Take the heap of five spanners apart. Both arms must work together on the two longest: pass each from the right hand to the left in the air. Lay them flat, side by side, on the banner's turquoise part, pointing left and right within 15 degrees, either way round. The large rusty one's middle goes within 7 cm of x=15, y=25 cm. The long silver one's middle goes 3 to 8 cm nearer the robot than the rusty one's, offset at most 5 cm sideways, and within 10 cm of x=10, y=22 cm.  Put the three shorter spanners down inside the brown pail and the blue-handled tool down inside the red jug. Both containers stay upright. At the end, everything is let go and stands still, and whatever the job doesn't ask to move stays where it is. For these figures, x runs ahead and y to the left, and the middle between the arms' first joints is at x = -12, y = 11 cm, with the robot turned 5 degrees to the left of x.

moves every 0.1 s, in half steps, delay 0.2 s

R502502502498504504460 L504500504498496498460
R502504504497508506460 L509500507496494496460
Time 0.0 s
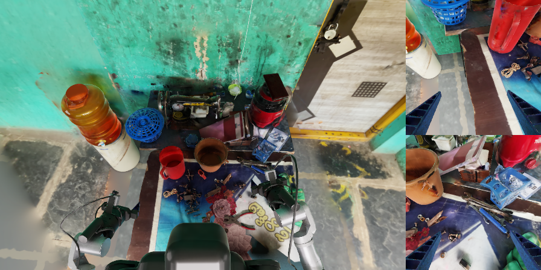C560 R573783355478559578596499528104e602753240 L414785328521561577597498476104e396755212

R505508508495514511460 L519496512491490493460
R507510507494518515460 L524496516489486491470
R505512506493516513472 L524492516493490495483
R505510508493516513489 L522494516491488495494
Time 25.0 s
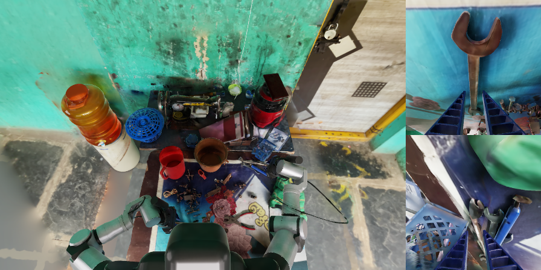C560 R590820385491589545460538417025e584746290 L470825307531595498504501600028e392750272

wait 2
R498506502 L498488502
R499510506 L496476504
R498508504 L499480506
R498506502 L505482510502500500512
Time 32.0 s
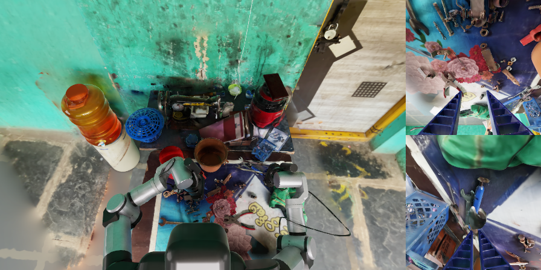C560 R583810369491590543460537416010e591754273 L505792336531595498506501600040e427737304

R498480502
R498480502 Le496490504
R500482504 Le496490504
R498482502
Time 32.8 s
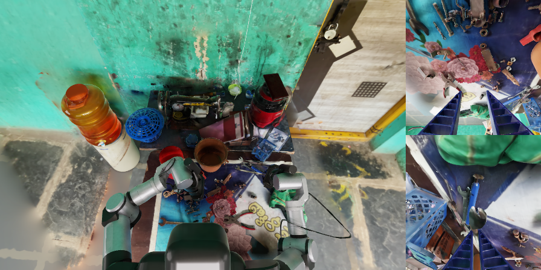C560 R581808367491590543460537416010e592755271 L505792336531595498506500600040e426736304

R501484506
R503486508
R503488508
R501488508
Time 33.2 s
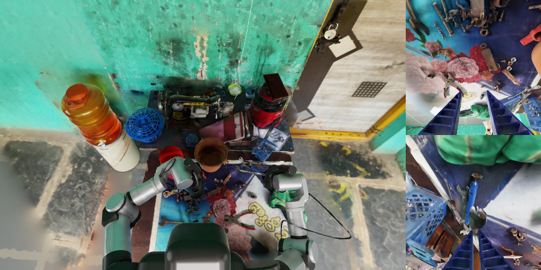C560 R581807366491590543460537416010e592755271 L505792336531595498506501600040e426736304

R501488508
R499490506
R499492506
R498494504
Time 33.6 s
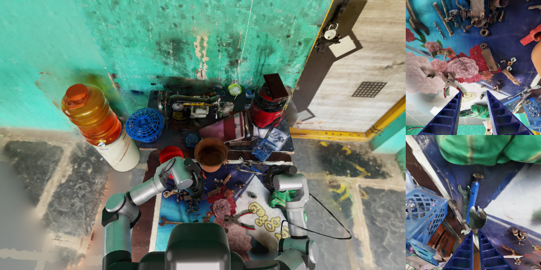C560 R581806366491589544460537416010e593755270 L505792336531595498506501600040e426736304

R500496504
hold
hold
hold
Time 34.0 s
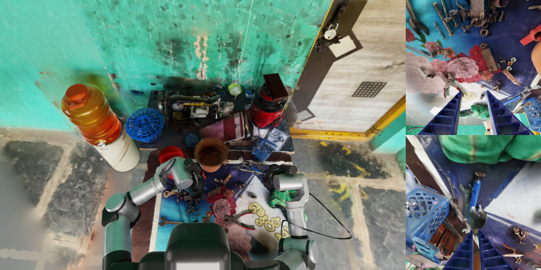C560 R581805367491589545460538417010e593755271 L505792336531595498506501600040e426736304

hold
R493504495498498498491e498502500
R470512485496496496491e494508497
R437520473495492492491e485516492
R409526457495488488491e478526486
R389524443495486487491e474530483
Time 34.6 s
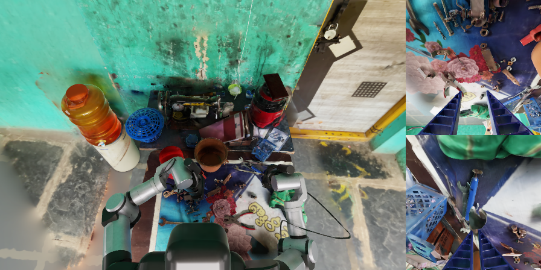C560 R578806366493590543461538416010e592756270 L505792336531595498506501600040e426736304

R372516435499486488491e470532479
R364504430503488494491e467534475
R361490424508488499491e467532473
R367478426510490503491e469528473
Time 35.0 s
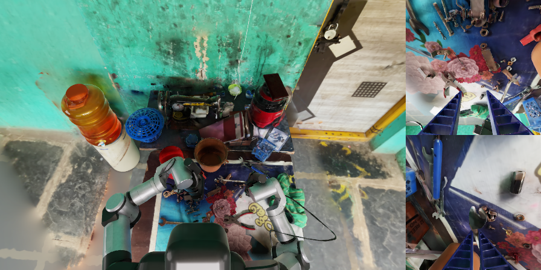C560 R555810355497591542471539413010e586761267 L505792336531595498506501600040e426736304

R379470426511494507491e469526477
R401466436509496509491e472522479
R426470450507496509491e478516484
R456480466505498506491e489510489
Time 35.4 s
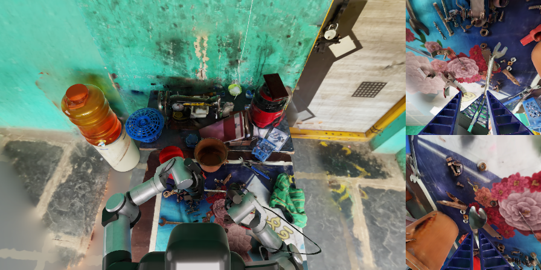C560 R532805342494588548473544415010e581767263 L505792336531595498506501600040e426736304

R482494484e495504494
R495500494
R500502496
R500502496
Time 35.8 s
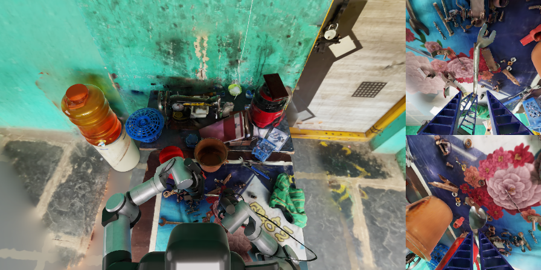C560 R522801336489586551472546416010e578769261 L505792336531595498506501600040e426736304

R498502496
hold
hold
hold
hold
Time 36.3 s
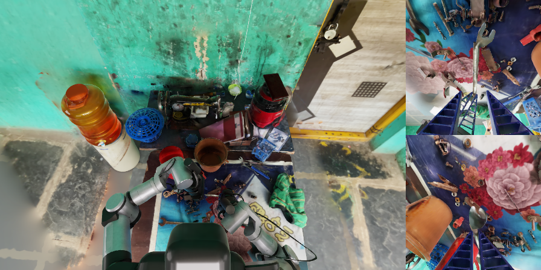C560 R522801336490586551472546416010e578769261 L505792336531595498506501600040e426736304

hold
L504510500
L506522501500502498500
L508530499
L508532499500502498500
Re517490506 L510530499
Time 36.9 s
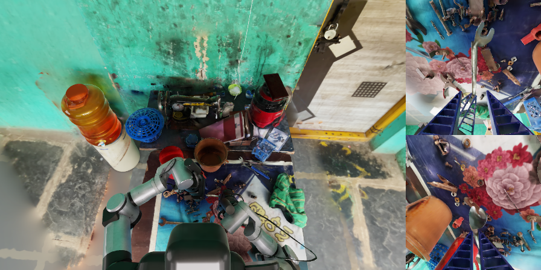C560 R522801335490586550472546416010e578769261 L506794336532595498507500600040e426737304

Re519488508 L506530499500502496500
R500496504 L508530499
L506530499
L506518497500502498460
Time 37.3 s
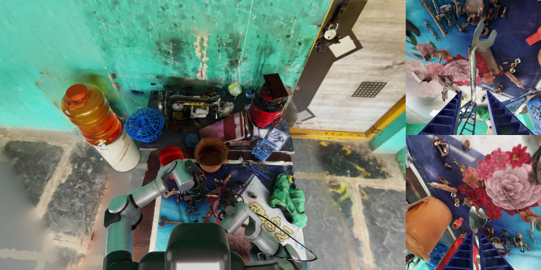C560 R522801335490586550472546416010e579768262 L508800336534594498508500600040e427740303

L500508498500502498460
L500502498498500500475
L500502500498500500492
L500502500500500500492
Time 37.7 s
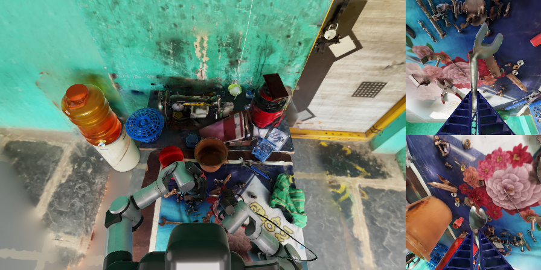C560 R522801335490586550472546416010e579768262 L509803336535594497509500600009e428741302

L498500500500500500492
R500500500500500500521
R500500500500500500521
R500500498500500500515
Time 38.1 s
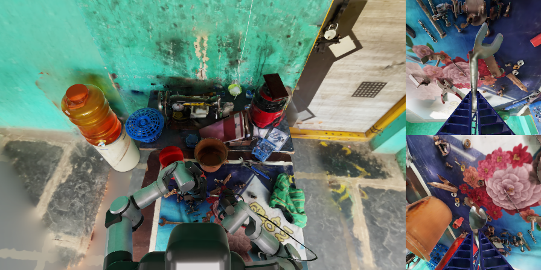C560 R522801335490586550472546416010e580767262 L509803336535594497509500600009e428741302

hold
hold
hold
hold
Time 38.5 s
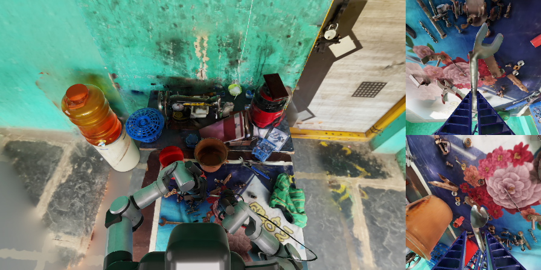C560 R522801335489585551472546416030e580767262 L509803336535594497509500600009e428741302

R502496496 L500504500
R503488492 L498508500
R509482491e521486510 L491512495
R517478494498504502500e530480513 L487516489
R514482499 L489512491
R517490508500502502500 L489508487500498502492
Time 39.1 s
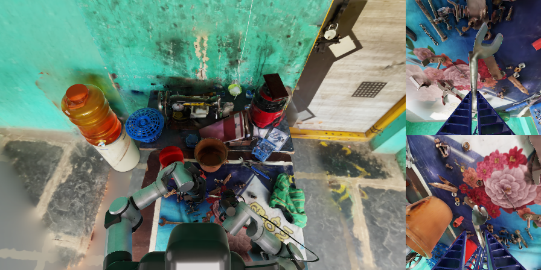C560 R524799333490586550471545416030e582766263 L507804336535594496509500600009e427742301

R521498512498504502500 L484508484
R528504515496508502500e525480507 L484510478
R528504513494506503500e529476511 L482508478
R528502517496506500500 L484508478
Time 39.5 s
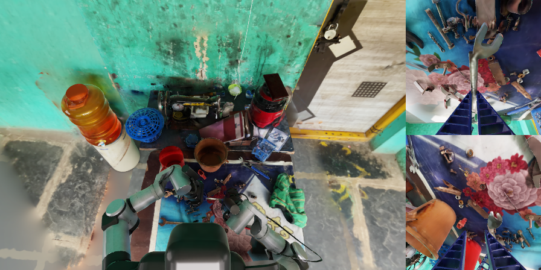C560 R527797335489587549469544416030e585764264 L504806333534594497508501600009e423744299

R526502517498506500500 L484508480
R526504515498506502500 L484508478502498500492
R528506515496506502500e523482504 L484508480e480516482
R523506512496506502500e521480506 L488506481
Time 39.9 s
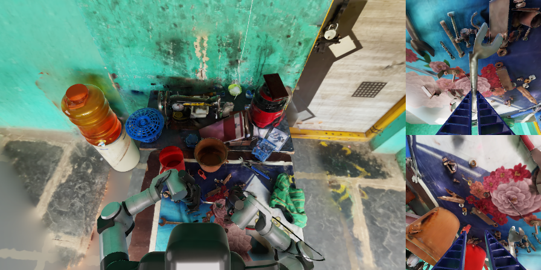C560 R532798337490588547465541416030e589760265 L500808328534594497507500600009e418745297

R524502516498506500500 L488504483
R524504516496506502500 L484504482500500502492
R526504517496506502500 L484506480
R528504517498506502500 L484508480
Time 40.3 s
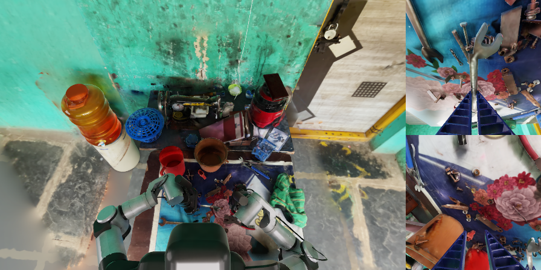C560 R537800339491589545461538416030e593758265 L497809325534594498507500600009e414747294

R521502512498504502500 L486506483500498500492
R523504510496506500500e513486505 L486506483
R524506514496506500500e513484507 L486506479
R526506517496506502500 L484506478
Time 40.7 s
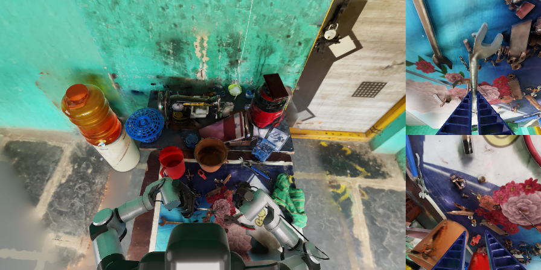C560 R542800342491590543458536417030e594756265 L493810321533594498506500600009e410748291

R526506515496506502500 L484506478
R522502514 L488506483500498502492
R519502512498504502500 L488506483
R524502516496506502500 L486506479
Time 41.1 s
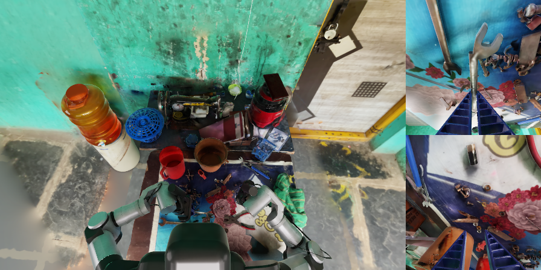C560 R547802344492591541454533417030e596754265 L490812317533594498505500600009e406748288

R530504517496508502500 L482508478
R528502517498506502500 L484506478
R522502514498504502500 L488506483e488510481
R521504512496506502500 L488506483e490510479
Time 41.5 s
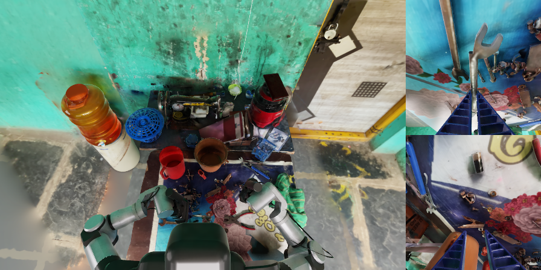C560 R551803346492592539451531418030e597753266 L487813313533594498505500600009e403749285

R524502516496506502500 L486504481502498500492
R526502517498506502500 L484506480
R526502517498506502500 L486506479
R521502512 L488504483
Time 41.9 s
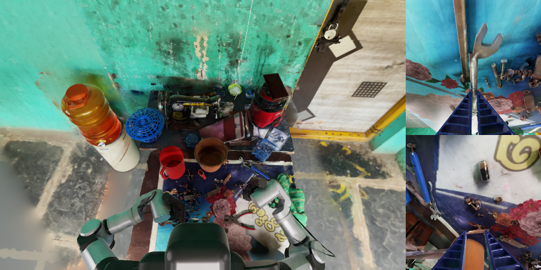C560 R556804349492593537448528419030e597752266 L483814309532595499504500600009e400750281

R522502514498506502500 L486504483500498500492
R524502516496506502500 L486506481
R526502517496506502500 L484508480
R526502519496508502500 L484506478
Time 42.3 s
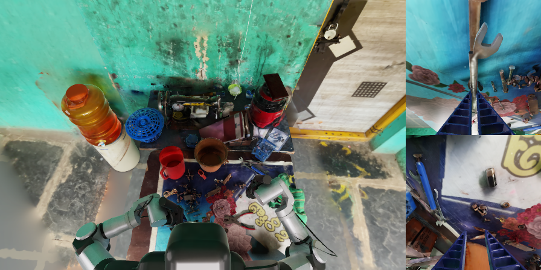C560 R561805351493593535445525421030e598751267 L480816306532595499503500600009e396750277

R520502514498506502500 L488504483
R520500514498504502500 L488504483500500502492
R524502514496506502500 L486506481
R528502517498508502500 L484508478
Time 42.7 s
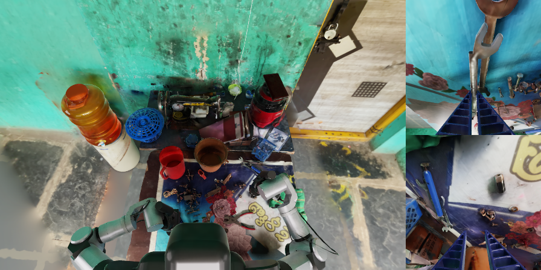C560 R565806354493594533442523422030e598750269 L476817302532595499503500600009e393749273

R526504517498506502500 L484506478
R520502514 L488504483500498500492
R520500514498504502500 L490506485
R524502516496506502500 L491508487
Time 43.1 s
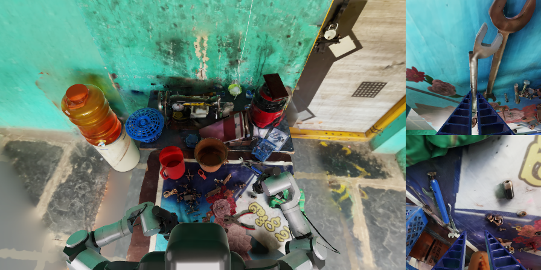C560 R570807356493595531438520424030e598749271 L473818298531595499502500600009e390748270

R528502517496508502500 L488510485
R526502517496506502500 L490510485
R520500514498504502500 L493508487e496506482
R520500514498506502500 L497510492e501510486
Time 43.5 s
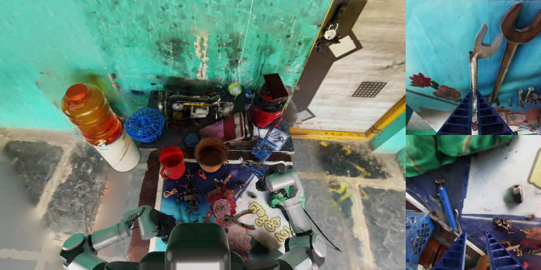C560 R575808359493596528436517426030e597748273 L470820295531595499501500600009e388748267

R522502514498506502500 L502510498
R524502518498506504500 L502512500
R526502517496506504500 L502514498
R520502514496506502500 L502512496
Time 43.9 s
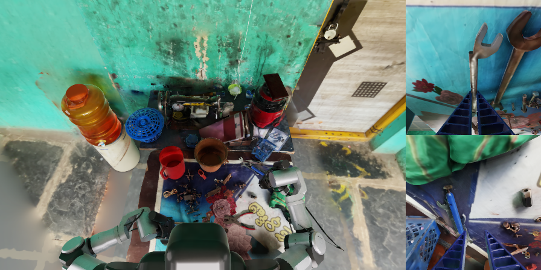C560 R579809361493596527433515427030e597747275 L469822294531595499501500600009e387749264

R517502512498506502500 L502508498
R522504514496506502500 L502506500
R524504516496506502500 L502506500
R522504516496506502500 L502506498
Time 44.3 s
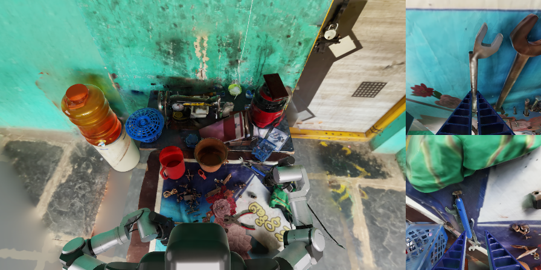C560 R584810363493597525430513430030e596745279 L469824294531595499501500600009e387749264

R515506510 L504504498
R513506511498504502500 L504502500
R511508511498504504500
R511508511498504504500
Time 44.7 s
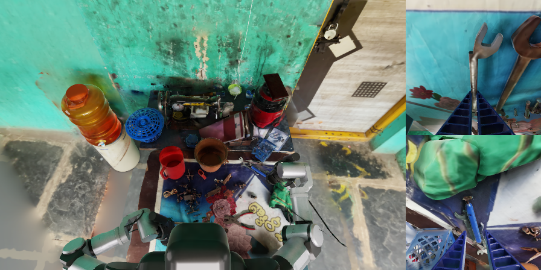C560 R589811366493597523428511432030e595743282 L469825294531595499501500600009e387749263

R511508511
R509508511498504502500
R507506507
R503508506 L500500500500500500520
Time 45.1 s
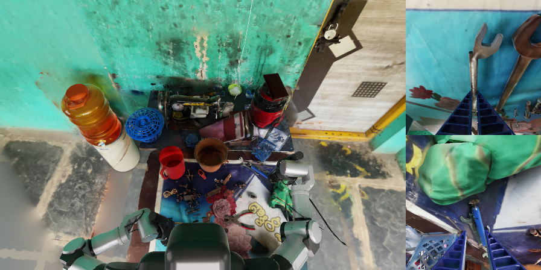C560 R592813368492597522425508434030e593742285 L469825294531595499501500600009e388750263

R501510506 L500500500500500500520
R498512504 L500500500500500500515
R498510504
R498508504
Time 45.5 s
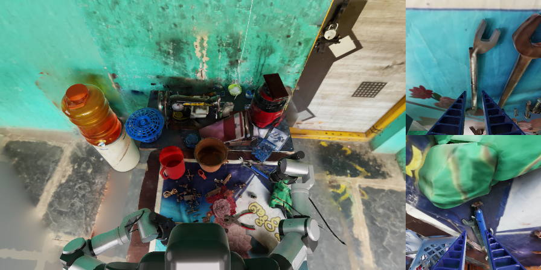C560 R593815369491597521425508435030e592741287 L469825294531595499501500600027e388750263

R498508504
R498508504498502500500
R498508504
R499508506
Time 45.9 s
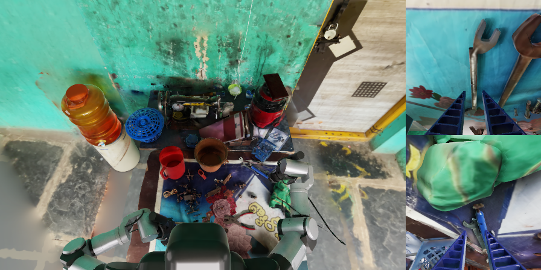C560 R593817369491597521425507435030e591741288 L469825294531595499501500600028e388750263

R500506504
R498506502
R498508504
R496510502
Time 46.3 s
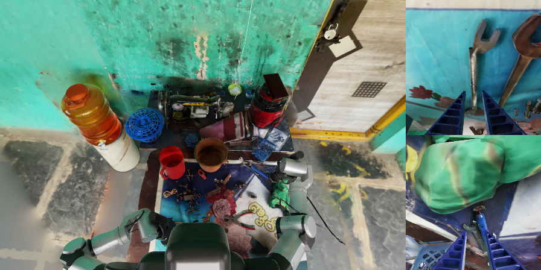C560 R593818370491598520424507435030e589741289 L469825294531595499501500600028e388750263

R496508502
R496506502
R498504502
hold
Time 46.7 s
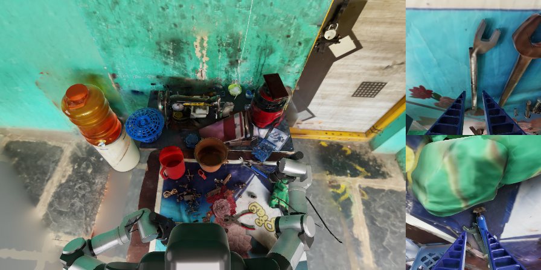C560 R593820370491598521424507435030e589741290 L469825294531595499501500600028e388750263

hold
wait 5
R498500498498502502500 L498488502
R498502496498504502500 L496476504
R496502496 L496480504
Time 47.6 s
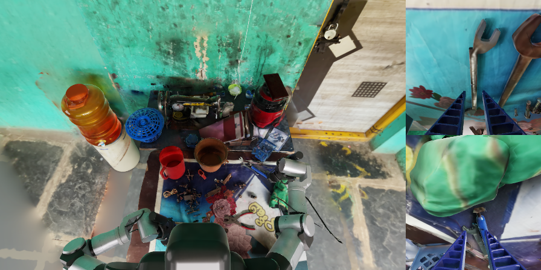C560 R593820370491598520424507435030e588741290 L469825293531595499502500600028e388749263

R496504496498504502500 L501482508502500498512
R497504494496506504500 L505478512500500496512
R497504494496506504500 L506474515500500496507
R496502496498506504500 L504474518
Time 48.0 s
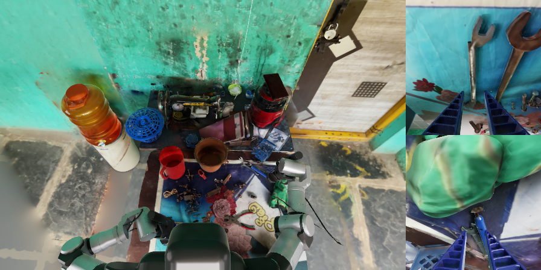C560 R592821370491598520422505437030e588741290 L469821294532595499502501600036e387748264

R494504497496506504500 L504474516502500496500
R496504496496504504500 L505480512
R496502498 L505484513
R498504498500502502500 L512480517500500496500
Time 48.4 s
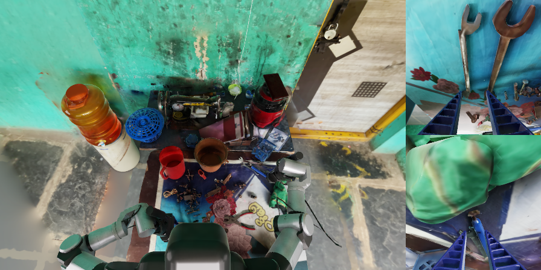C560 R592822369489598518420502440030e587741291 L471816297535594499502500600040e386746267

R498504498 L514478521499500494500
R498506498500504502500 L512480521501500494500
R496506500 L512480521501500494500
R496506500 L512480519
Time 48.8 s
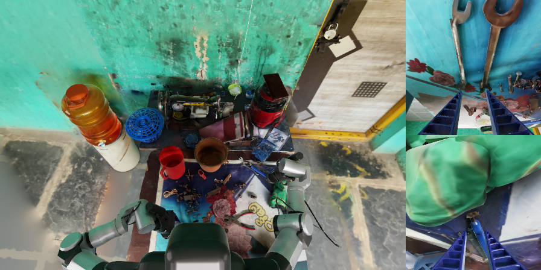C560 R592822369489598518419502441030e587741291 L473812300537593499502500600040e387745269

R498506498498502502500 L514480521499500494500
R500506498 L509486513e506508503
L508488515e508508503
R500502502 L512484515500500496500
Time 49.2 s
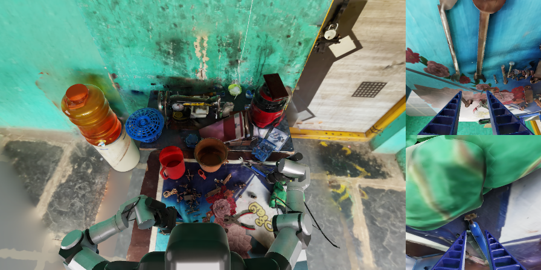C560 R591824369488598517419501442030e586741292 L475808304541591498503501600040e388745271

L514480521501500494500
R498502502 L512480523501500494500
L514480521499500494500
R498502500 L514480521499500494500
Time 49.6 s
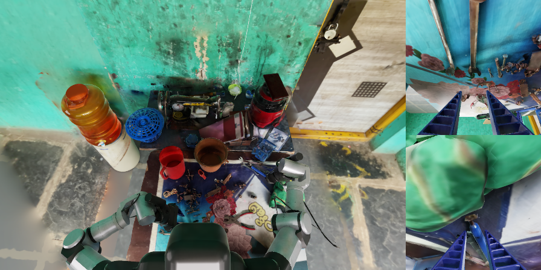C560 R591824369488598517418500442030e586741292 L478805307544590498503500600040e390746273

R500504500 L512480519499500494500
L507486513
L510486515502500496500
L512482517
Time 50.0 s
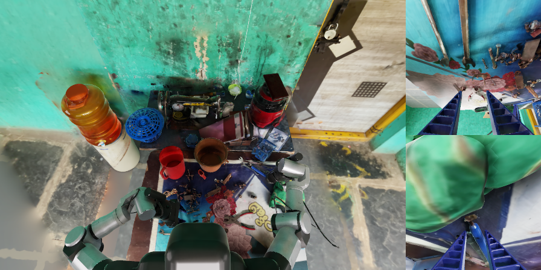C560 R591825369488598517418500442030e585741292 L480801310547588498503501600040e391745275

L512480521500500496500
L514480519499500494500
L514480521499500494500
L514480521499500494500
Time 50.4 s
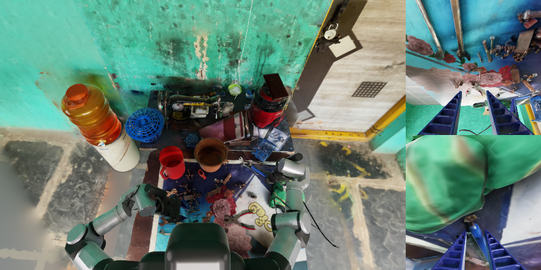C560 R591825369488598517418500442030e585741293 L483798313550587498504500600040e392745278

L512480521501500494500
L507486513
R500500500500500500471 L509486513500500496500
R500500500500500500471 L514482517
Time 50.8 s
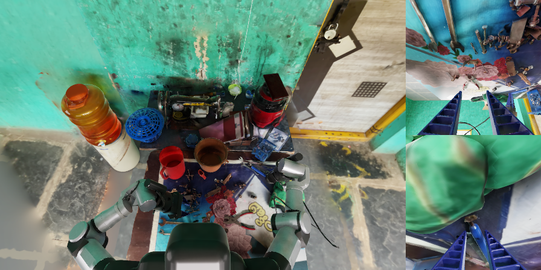C560 R591825369488598517418500442030e585741293 L485794317553585498504500600040e394745280

R500500500500500500485 L512480521499500494500
R500500500500500500485 L514478519499500494500
R500500500500500500485 L512480521499498494500
L514478519501500494500
